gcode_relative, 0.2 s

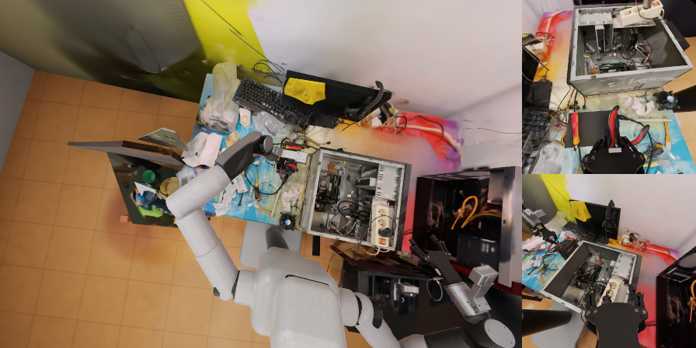R 255 -431 413, 76 30 -58, 36 -93 -1, 70. L 470 77 201, -5 -50 -86, -100 8 1, 15. Camera 308 174 1111, 10 2 -100, 20 -98 0

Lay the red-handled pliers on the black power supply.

T2 G91 G1 X26.9 Y-17.5 Z1.6 A0.3 B0.0 C5.6 S0.0
